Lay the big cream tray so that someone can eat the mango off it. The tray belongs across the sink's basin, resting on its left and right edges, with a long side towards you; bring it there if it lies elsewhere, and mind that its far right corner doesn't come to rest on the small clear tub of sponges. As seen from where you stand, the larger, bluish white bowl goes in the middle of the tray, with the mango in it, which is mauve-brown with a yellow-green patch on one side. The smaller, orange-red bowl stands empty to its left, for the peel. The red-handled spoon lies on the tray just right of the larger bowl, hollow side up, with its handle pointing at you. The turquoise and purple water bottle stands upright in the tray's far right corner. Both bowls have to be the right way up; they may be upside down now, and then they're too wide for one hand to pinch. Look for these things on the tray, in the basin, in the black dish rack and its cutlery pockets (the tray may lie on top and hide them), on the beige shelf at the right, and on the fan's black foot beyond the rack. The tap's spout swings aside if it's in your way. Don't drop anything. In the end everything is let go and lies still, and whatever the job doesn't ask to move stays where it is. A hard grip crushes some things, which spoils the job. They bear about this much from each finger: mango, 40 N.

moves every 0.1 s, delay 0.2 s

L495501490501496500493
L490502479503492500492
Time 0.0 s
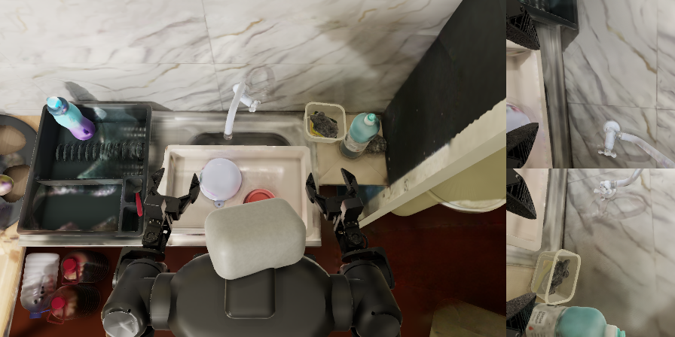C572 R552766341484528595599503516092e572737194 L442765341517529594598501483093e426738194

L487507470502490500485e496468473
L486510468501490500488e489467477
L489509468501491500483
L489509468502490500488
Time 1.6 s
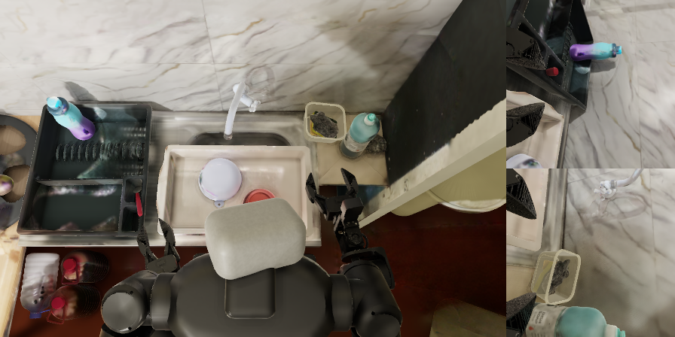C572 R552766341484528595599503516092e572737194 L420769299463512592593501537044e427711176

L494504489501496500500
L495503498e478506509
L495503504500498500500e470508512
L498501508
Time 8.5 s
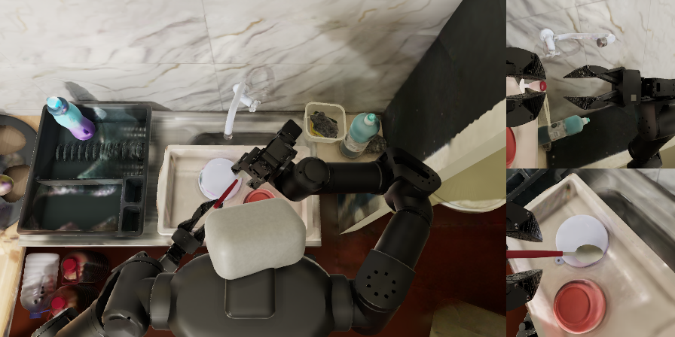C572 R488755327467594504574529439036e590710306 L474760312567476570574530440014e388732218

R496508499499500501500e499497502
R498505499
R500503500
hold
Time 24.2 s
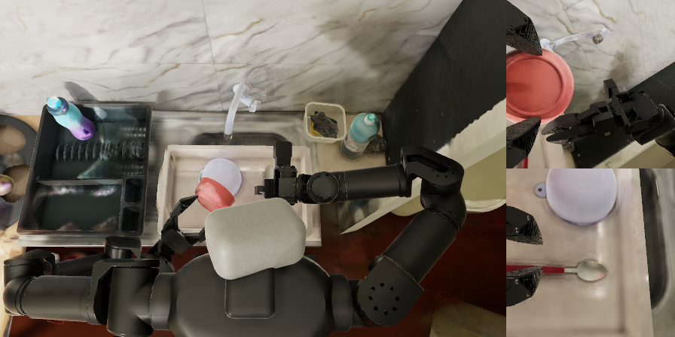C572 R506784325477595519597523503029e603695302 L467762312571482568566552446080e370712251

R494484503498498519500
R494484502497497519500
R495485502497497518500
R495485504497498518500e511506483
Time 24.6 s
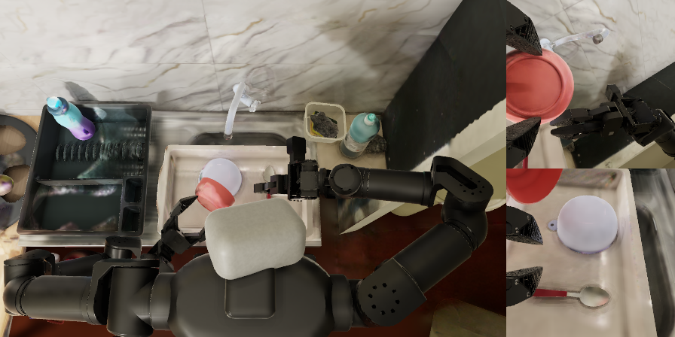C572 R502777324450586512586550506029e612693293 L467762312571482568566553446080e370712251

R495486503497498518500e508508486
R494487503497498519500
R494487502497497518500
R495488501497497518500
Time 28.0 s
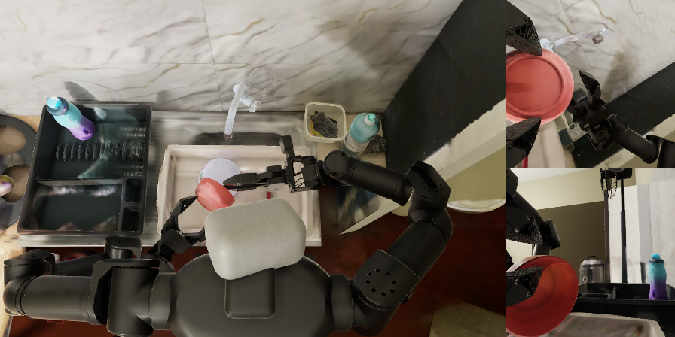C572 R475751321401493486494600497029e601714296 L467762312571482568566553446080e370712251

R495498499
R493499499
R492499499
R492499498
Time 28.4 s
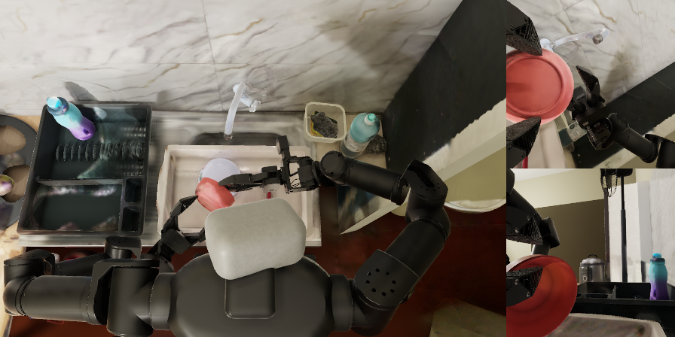C572 R472750321401494486495600497029e600714297 L467762312571482568566553446080e370712251

R493499499
R496499499499500500470
R499499500500500500470
R500500500500500500478
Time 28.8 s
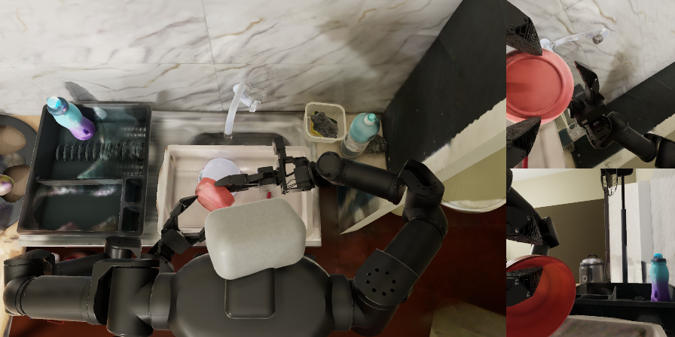C572 R469750321401494486495600497025e599715298 L467762312571482568566553446080e370712251

R500499500500500500495
L499501500500500500495
R500501497
R500501497
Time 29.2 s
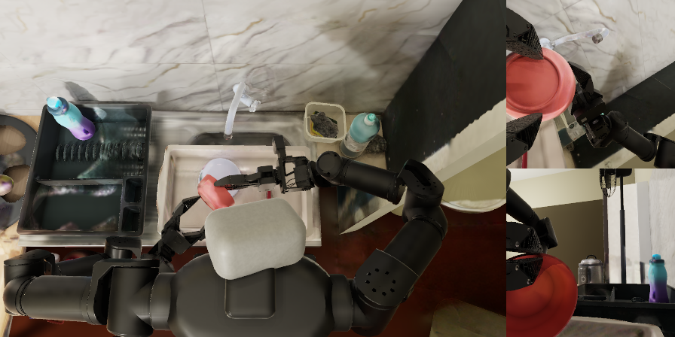C572 R469750321401494486494600498004e599715298 L467762311571482568565552445071e370712251

R500501498
R500500498
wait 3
L499500501500500500523
L499500501500500500523
L500500501500500500518
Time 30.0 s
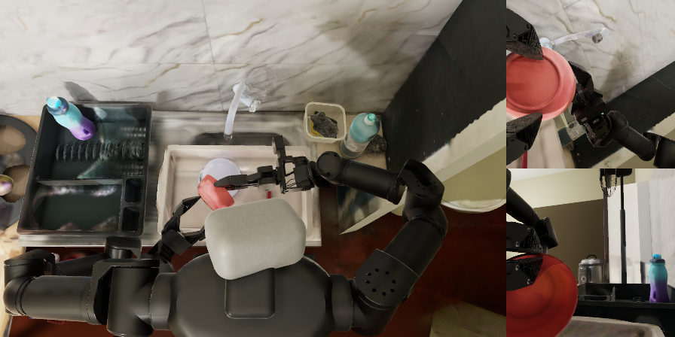C572 R469750321401494486495600497004e599715298 L467762311571482568565552445072e370712251

R500499503 L501500498500500500508
R500499504 L502500498
R500500504 L502500498
R500500503 L502500498
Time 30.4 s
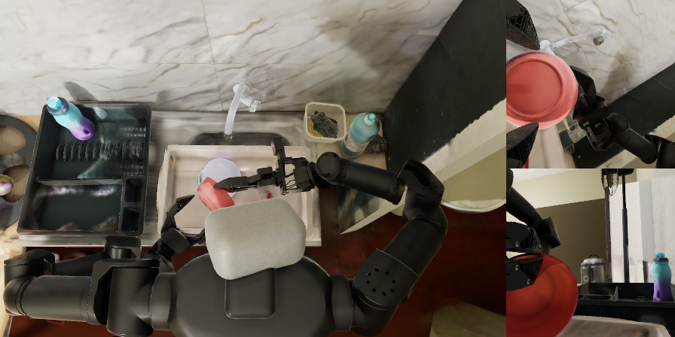C572 R469750320401494485495600497004e599715298 L466762312570482569566553446093e370712251

R500500502 L501500498
L492502491
L483505484
R504500502504500498496 L479510498494497502500
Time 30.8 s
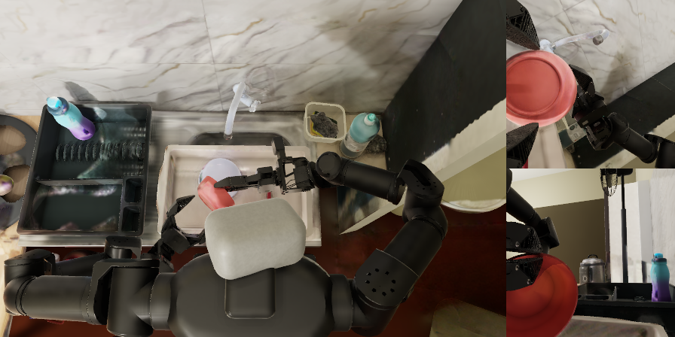C572 R469750320401494486495600497004e599715298 L466761312571481568566552446093e370712251

R508500503508501496496 L482512513490494502500
R512499506513501494496 L492506525490494502494
R514499506516501493496 L500505530490494502494
R515499507518502492496 L503501534490494501492
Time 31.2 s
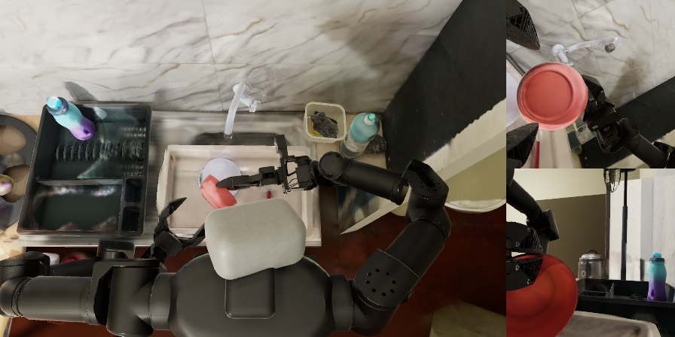C572 R471751321401499486499600505004e601713297 L460765313567489573568548445092e369709250

R515500506518502492496 L504501534490494500494
R515500506517501492496 L503501534489493501492
R516501507517501492496 L504502534488492501494
R516502507518501492496 L505501529486491501491
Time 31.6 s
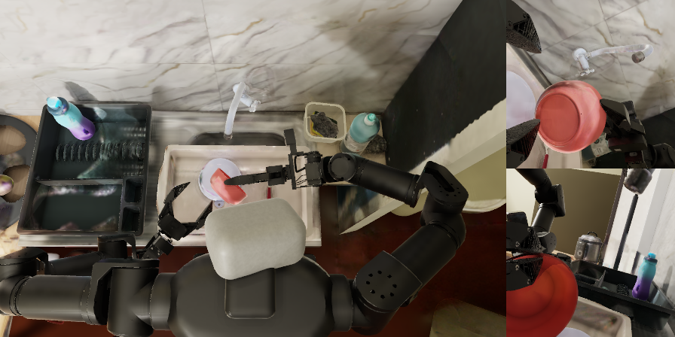C572 R477752324401513490510595530004e608708293 L460768326560503580573539444085e368707251

R515503506517502492496e513495485 L506501524485491501493
R515504506517502492496e512497484 L506499515485492501491
R515505506517502492496 L505499510486491501494
R515507506517501492496 L505501506485491501491
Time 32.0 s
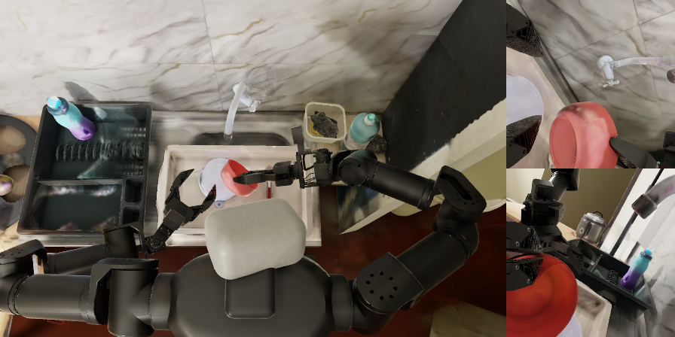C572 R483754327404526497521583552004e613704288 L461771337549522584580528447076e368705253

R515507505517501492496 L506501505485491501493
R516508506517502492496 L507499506486491501491
R516509505517502492496 L507498507486491501493
R513509504514501493496 L507498507486491501491
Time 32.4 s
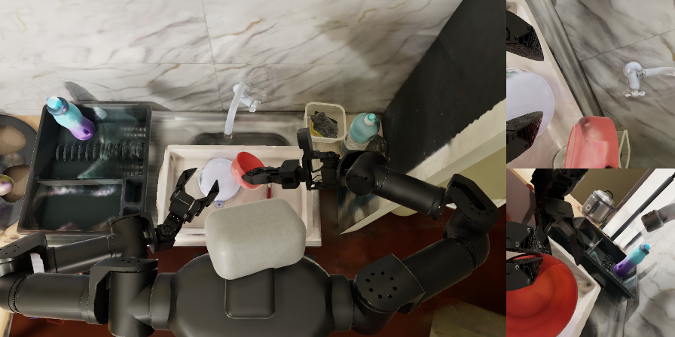C572 R490757330407536507531564571004e617702283 L462774339536544582587518453067e368706256

R510508502511501494496 L507498508486491501493e511522514
R506505501506501497496 L507499508486491501491e514526517
R502502498 L506498510487491500493
L504500508487490501492
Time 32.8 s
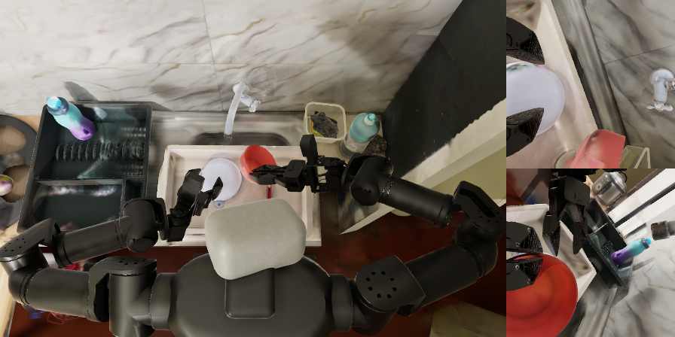C572 R494760333411542517537546581004e620701279 L464776339524564573592509462058e372712262

L503501505486490501494
L505502495485491501494
L503502489485490502500
L504503479485491501500
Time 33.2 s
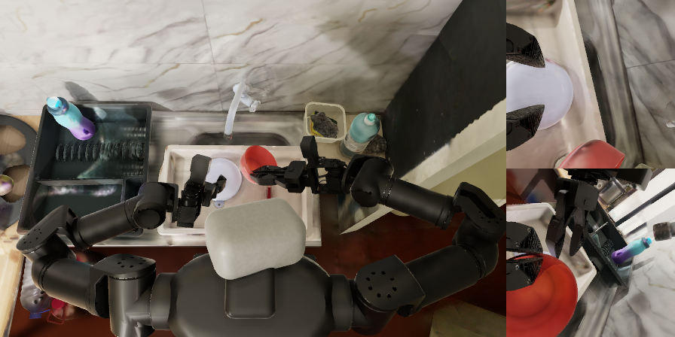C572 R495760332411542517537545581004e620701278 L465778339514579560597503474049e378721270

L504504474486491501500
L502505469487492501500
L503505467488493501500e497479519
L500502480493497501500
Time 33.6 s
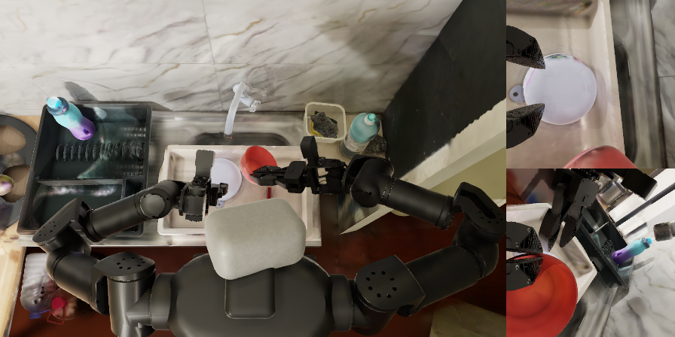C572 R495760332411542517537545581004e620701278 L466780329505590543599500487047e383724276

L497504483495498502500
L499506481493496501500
L499507480493496502500
L498504489496498502500
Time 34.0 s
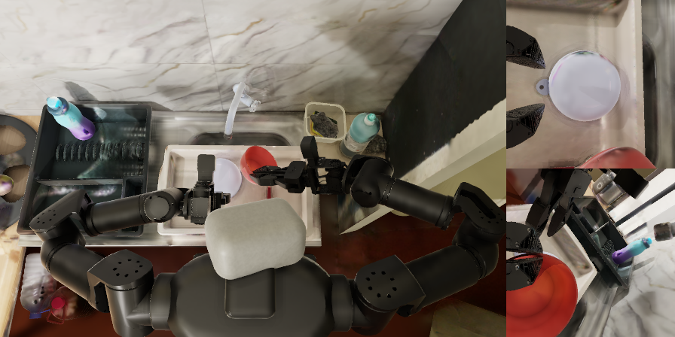C572 R495760332411542517537545581004e620701278 L468781320503595532600499494047e383719281

L498507495
L499509499499499500500
L499510501e500494505
L499509500e501492507
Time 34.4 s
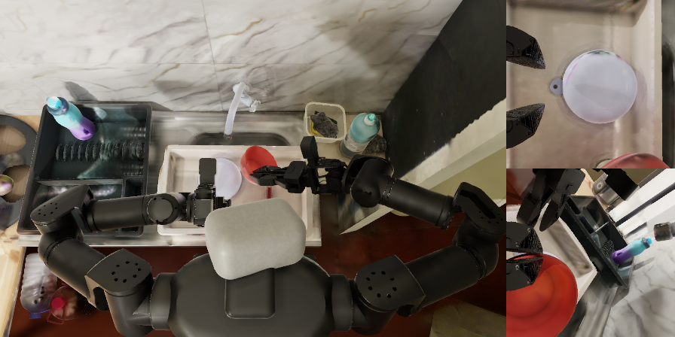C572 R495760332411542517537545581004e620701278 L468783316501596527600500497047e383716284

L497508502
L497508501499500501500
L498508501
L499506501
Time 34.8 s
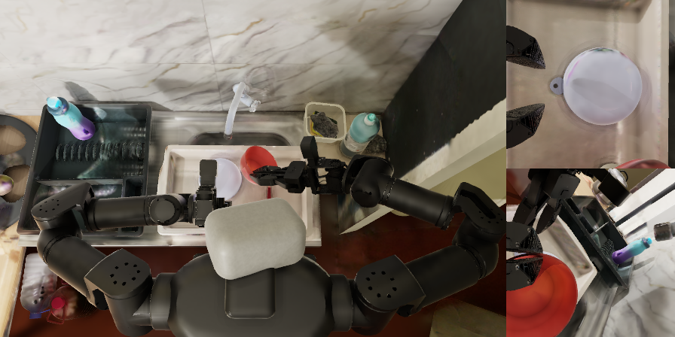C572 R495760332411542517537545581004e620701278 L468787316501596526600499497047e383715285

L500503501e501494506
Le501494506
hold
hold
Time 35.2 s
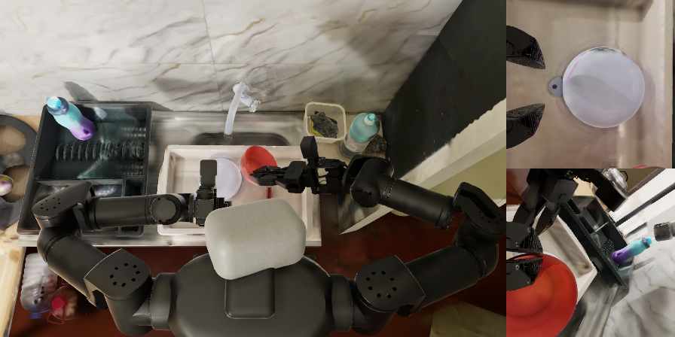C572 R495760332411542517537545581004e620701278 L468789316501597526600500498047e383714286

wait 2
L500511504
L501521508
L500517505
L499514503
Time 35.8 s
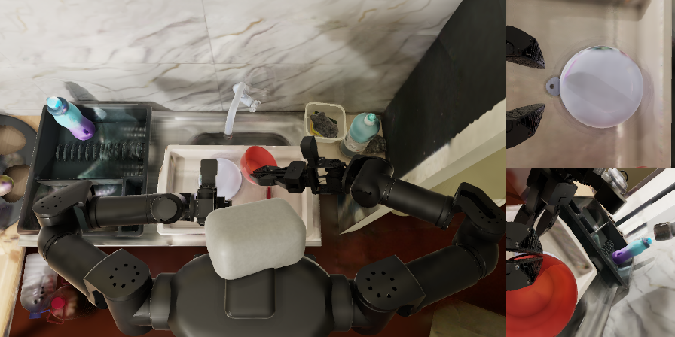C572 R495760332411542517537545581004e620701278 L468791318501596526600499497047e384714287

L500514505e504499506
L499511504e504496507
L499509504
L500510504
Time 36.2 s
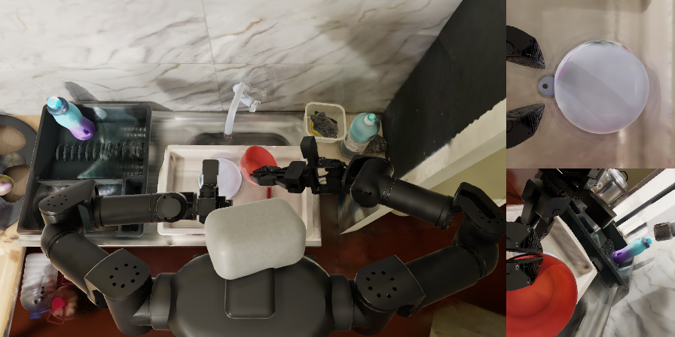C572 R495760332411542517537545581004e620701278 L468797319501597526600499498047e385715288

L499510504
L499507502
L500505501
L500505500e503497506
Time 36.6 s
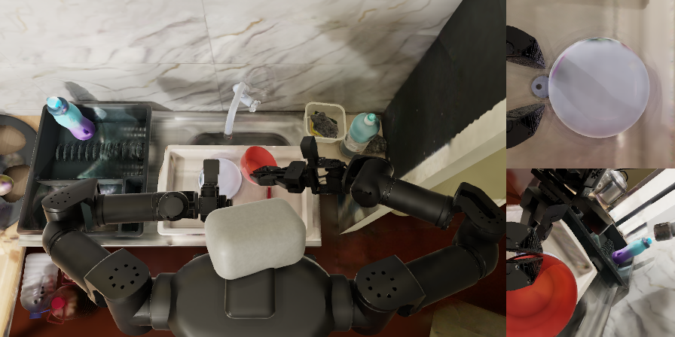C572 R495760332411542517537545581004e620701278 L468800321501597526600500498047e386715289

L500505500e503496506
L499505501
L499505501
L499505501
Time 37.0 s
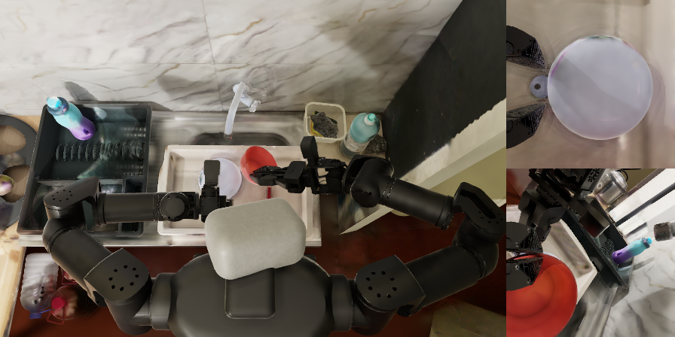C572 R495760332411542517537545581004e620701278 L468802320501597526600500497047e387714290

L499505501
L500503500
hold
L499502500
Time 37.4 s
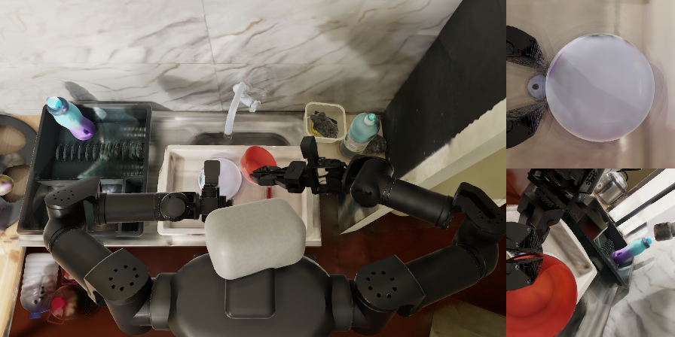C572 R495760332411542517537545581004e620701278 L468803321501597526600500497047e387715290

L499502499
L499502499
L499502499
L499502499
L499502499
L499502499
L499502499
L499502499
L499502499
L499502499
L498500499
L498499499
L499499499499500501474
L499500499499500501474
L499500500500500500479
L497501500500499500489
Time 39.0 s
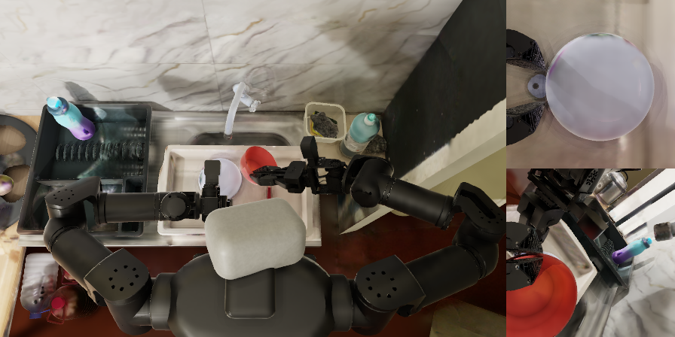C572 R495760332411542517537545581004e620701278 L469803321501597526600500497037e387715290

L497501500500499501489
L498501500500500501489
hold
hold
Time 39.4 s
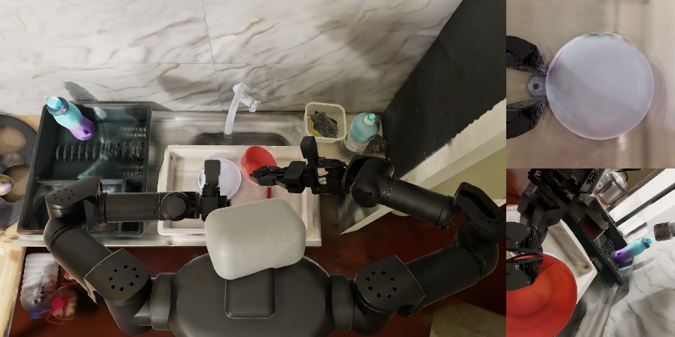C572 R495760332411542517537545581004e620701278 L468803321501597526600500498032e387714290

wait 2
L499489499499500499490
L498477499
L496469501500498493490
L494468502500498487490
L487473501499497484490
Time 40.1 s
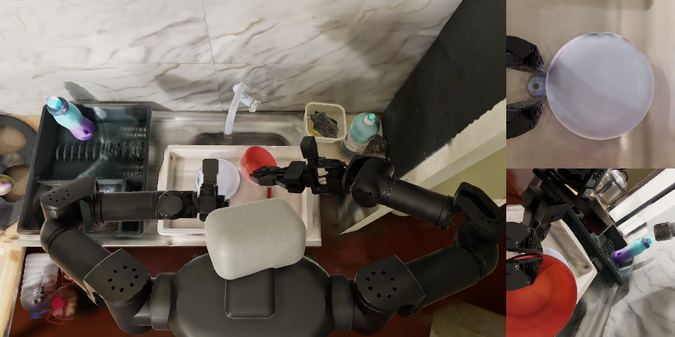C572 R495760332411542517537545581004e620701278 L467798319503597524600498498032e384712288

L485475502499496482490
L483477501498495482490
L483477501498496483490
L483478501498496483490
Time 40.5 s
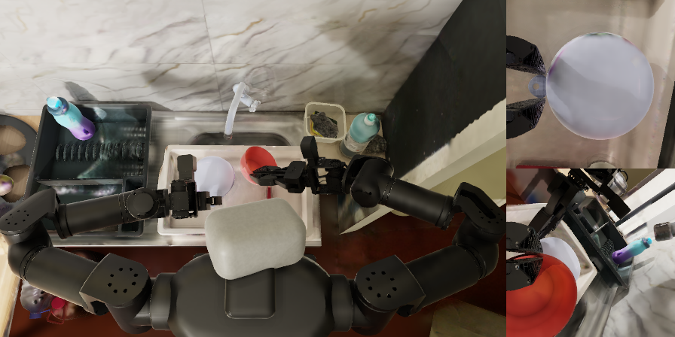C572 R495760332411542517537545581004e620701278 L464789318525594521596474503032e372701274

L482479502498495483490
L481479502498495483490
L482479502499495483490
L482479502498495483490
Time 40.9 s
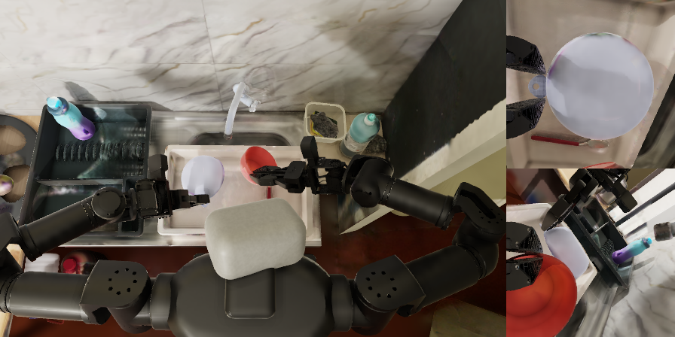C572 R495760332411542517537545581004e620701278 L458781316548585519586449509032e366691258

L482479501498496482490
L482479502498496483490
L481481501498496483490
L483480501497496482490
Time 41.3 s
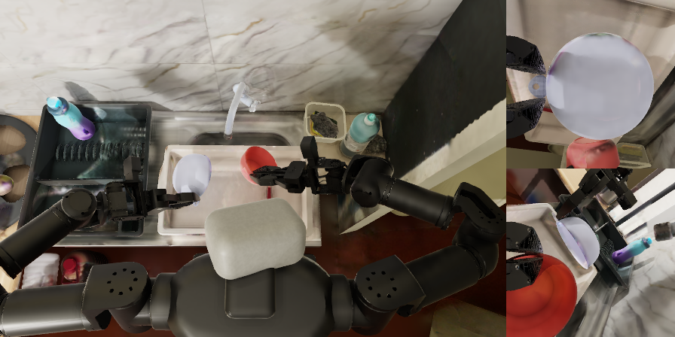C572 R495760332411542517537545581004e620701278 L453772315568570520569429515032e365686247

L482482500497496483490
R489504497502497497496 L483481500497496483490
R479507494504494494496 L483482499497496483490
R469508490506491492496 L483482499497496483490
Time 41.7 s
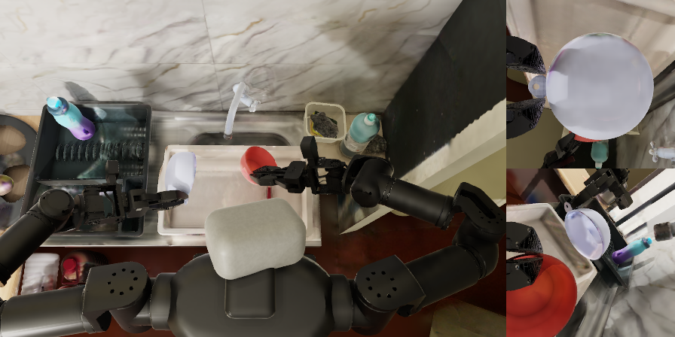C572 R494761332411543517537545581004e619701279 L447763315584550521546414520032e365684243

R467508490507491491496 L484482498497496483490e500498505
R465508489507490492496 L485482499497496483490e500499507
R465508490507490492496 L485482498497497483490
R466510491507491491496 L485482499498497482490
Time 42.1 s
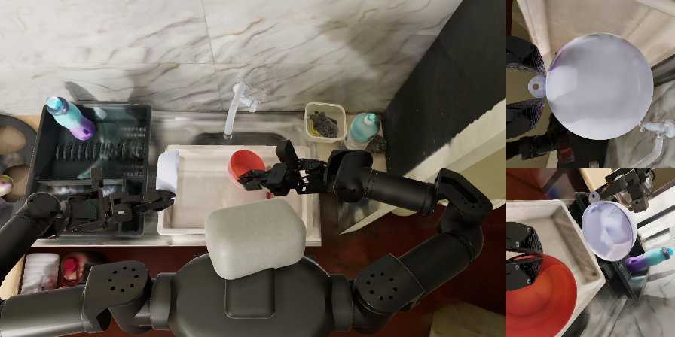C572 R483765328415552511532534588004e613703289 L440755313593528525521406526032e365684243

R466509491507491491496e467509530 L486482498497497482490
R466509490507490491496e464508528 L486482498497497482490
R465507492507491492496 L486482498497497483490
R466508491507491491496 L489486498497497486490
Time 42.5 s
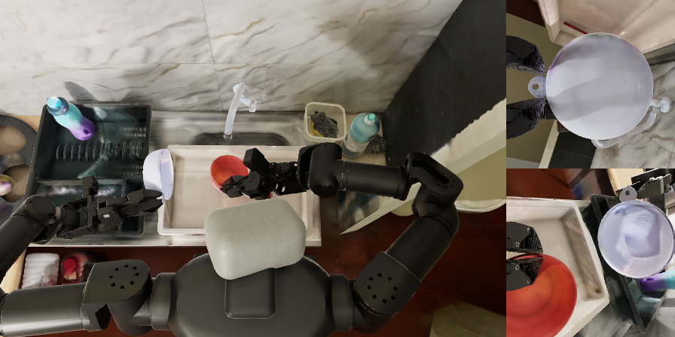C572 R470770324422562506524521595004e600705301 L434747312596503529494405529032e365686247

R466509492507491491496 L491488498498498487490
R466509490507491491496 L496493499499499493490
R467510491507491491496
R479505494504494495496 L501498501
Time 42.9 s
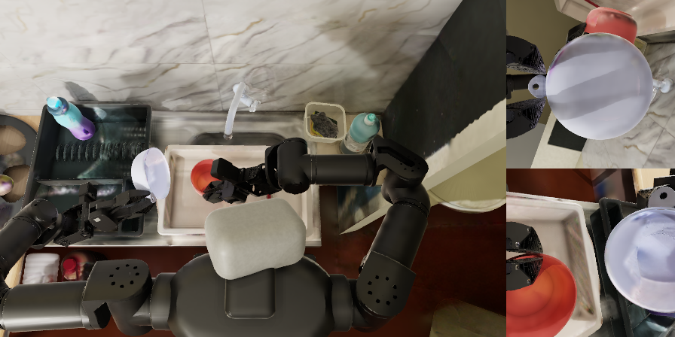C572 R457773320429571503513509599004e583706311 L429741311593485533475409532032e365688249

R484507497503496496496e475504506 L501498501
R485511498504496494496e472505505 L501498500
R479508493503495496496 L501498500
R487504497502497498496
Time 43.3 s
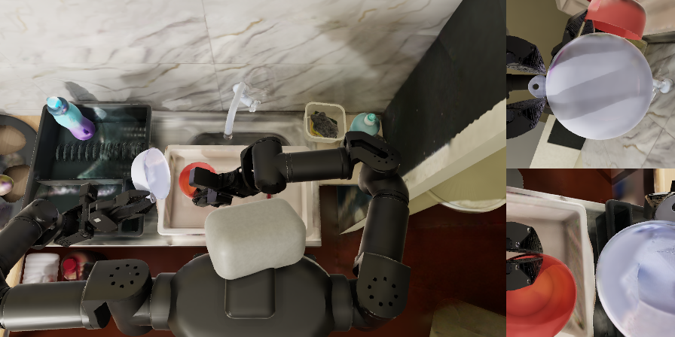C572 R449777317436577503505501600004e570705316 L429742311593485533474409532032e365689249

R495508500
R498511500501499498496
R498511498
R498509498
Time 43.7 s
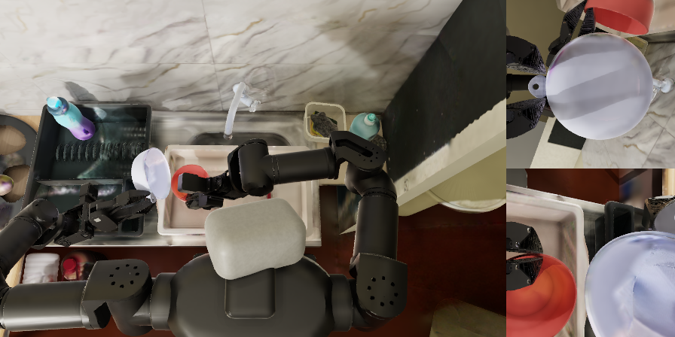C572 R444780316438578503502498600004e563706317 L429741311593485533474409532032e365688249

R498508499
R498508499
R498508498
R499507499500499499496
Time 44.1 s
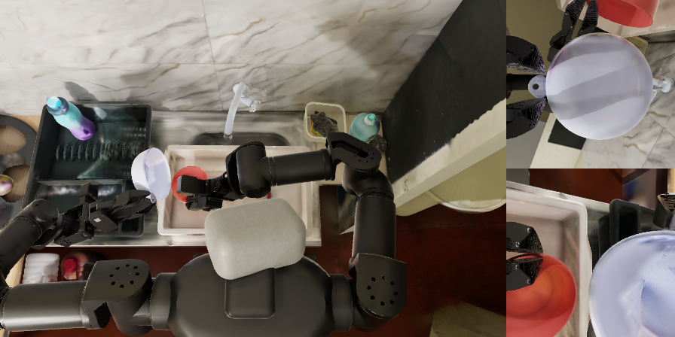C572 R444783316439579503501498600004e561707317 L429741311593485533474409532032e365688249

R498504499
R499501500e499506498
Re501506498
R498499499
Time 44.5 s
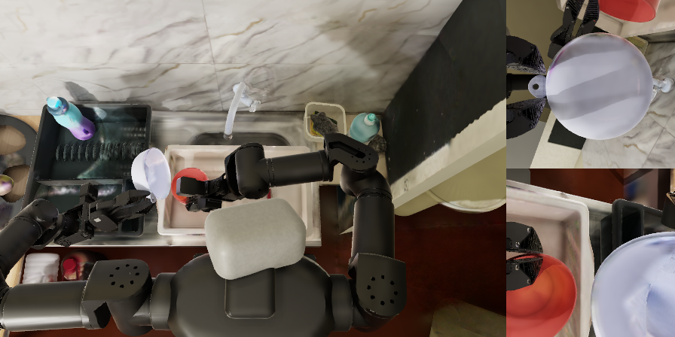C572 R443785315439580502500498600004e560708316 L429741311593485533474409532032e365688249

hold
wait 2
R501508499501500502496
R501516499503500504496
R503521497
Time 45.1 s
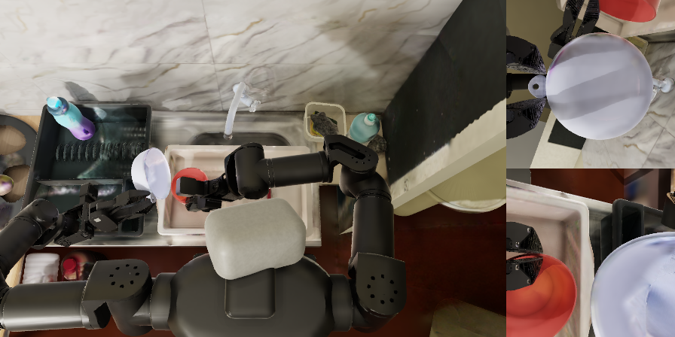C572 R443785316439579503500497600004e561710316 L429741311593485533474409532032e365688249

R502518496
R500509500500500500520
R500503500500500500520
R500501499500500500517
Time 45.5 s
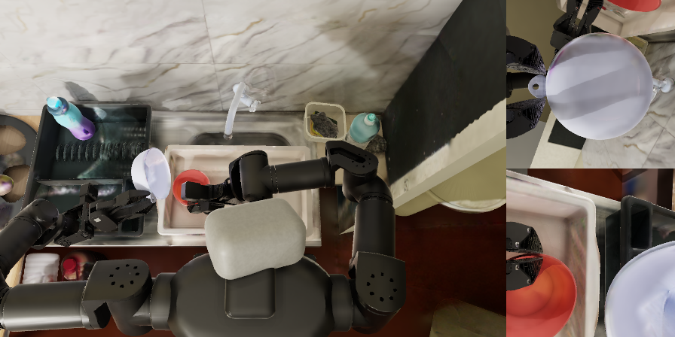C572 R443791315437577504501495600005e563713314 L429741311593485533474409532032e365688249

R500501499500500500507
hold
hold
hold
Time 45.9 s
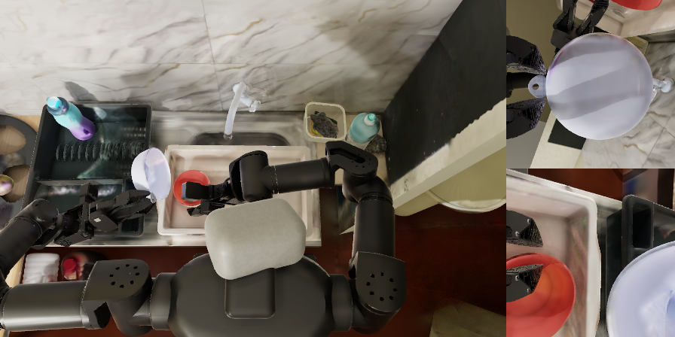C572 R443792315437577504501495600022e563713314 L429741311593485533474409532032e365688249

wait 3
R507489499
R514478499
R517469499496503502500e524496497
R516468498492506504500e527501493
R508478494488509506500
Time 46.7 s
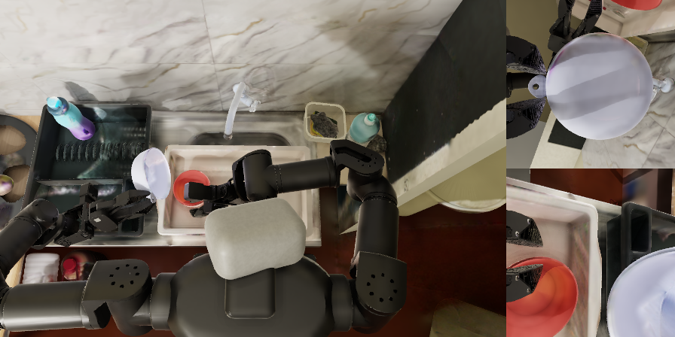C572 R447787314437577503501497600022e566712314 L429741311593485533474409532032e365688249

R502488492485510507500
R499493491484510507500
R500494492484511507500
R500494494485511507500
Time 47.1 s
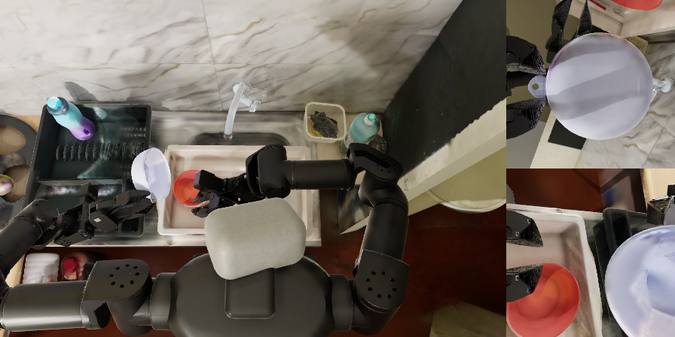C572 R450779311431572498512515598022e575715311 L429741311593485533474409532032e365688249

R500495493484511507500
R500494492484511507500
R500494493484511507500
R500494494484510507500
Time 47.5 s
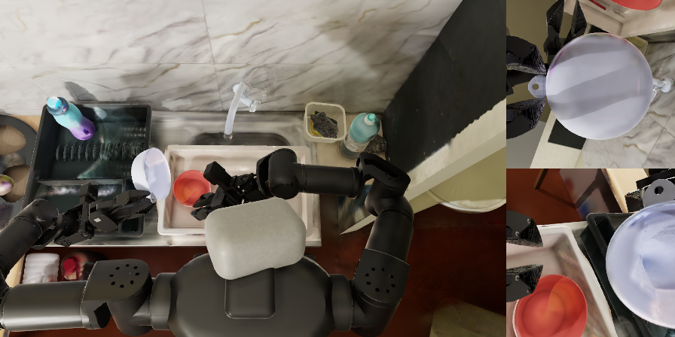C572 R449777308424564493524538589022e580721305 L429741311593485533474409532032e365688249

R500494494485510507500e510519480
R500494496485511507500e510519479
R499494497484511507500
R500494500484510507500
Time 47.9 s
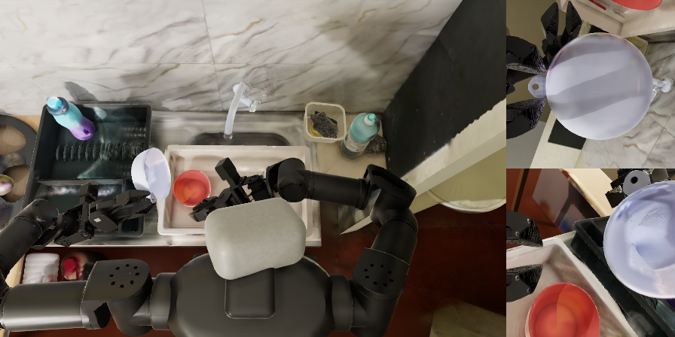C572 R449774306417555492532559574022e585728298 L429741311593485533474409532032e365688249

R501494501484511507500
R501495504484511507505
R501495503484510507505
R501494506484510507500
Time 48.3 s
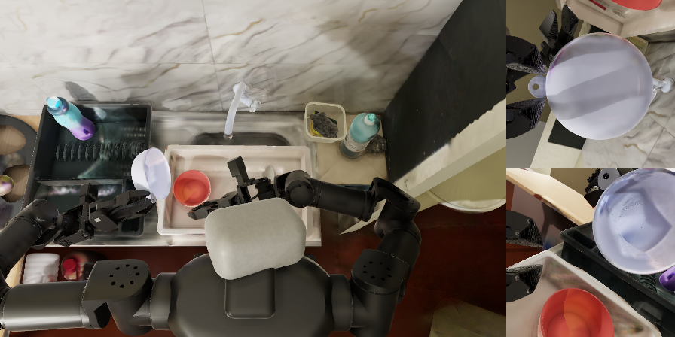C572 R449771305411545493535577553023e588733291 L429741311593485533474409532032e365688249

R501495508484511507500
R501495511485511507500e502513481
R501495511484510506500
R501494513484511507500
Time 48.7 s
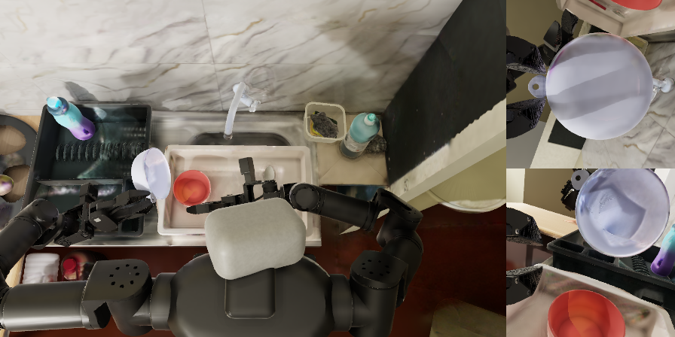C572 R448768308406535498533590529027e591737285 L429741311593485533474409532032e365688249

R501494513485511507500
R501495512484511507500
R501495513484511507500
R501495512484510507500
